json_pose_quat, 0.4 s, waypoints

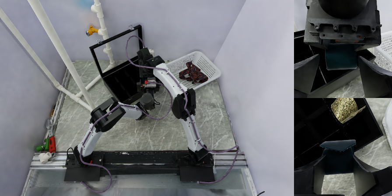R 485 -42 158, 59 4 -81, 7 -100 0, 52. L 440 -41 159, 99 6 12, 6 -100 1, 79. Camera -156 -20 969, 50 -2 -86, -1 -100 2
{"right": {"position": [0.485, -0.042, 0.158], "rotation": [0.013, -0.951, -0.033, -0.308], "gripper": 0.052}, "left": {"position": [0.440, -0.041, 0.159], "rotation": [0.019, -0.664, -0.026, -0.747], "gripper": 0.079}}

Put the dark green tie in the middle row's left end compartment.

{"right": {"position": [0.485, -0.042, 0.159], "rotation": [0.014, -0.951, -0.035, -0.306], "gripper": 0.041}, "left": {"position": [0.448, -0.044, 0.152], "rotation": [0.023, -0.666, -0.024, -0.745], "gripper": 0.076}}
